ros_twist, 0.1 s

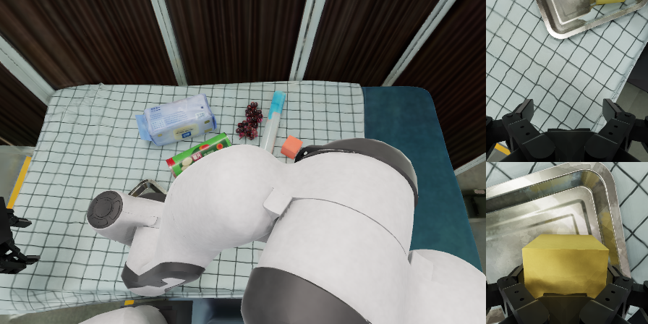R 242 232 33, 0 0 -100, -82 -57 0, 85. L 212 491 168, 9 -15 -99, -87 -49 0, 85. Camera 116 -16 845, 41 1 -91, 0 -100 -1

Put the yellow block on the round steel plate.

right_twist: {linear: {x: 0.000, y: 0.000, z: 0.000}, angular: {x: 0.00, y: 0.00, z: 0.00}}
right_gripper: {position: 0.081}
left_twist: {linear: {x: 0.000, y: 0.000, z: 0.000}, angular: {x: 0.00, y: 0.00, z: 0.00}}
left_gripper: {position: 0.085}
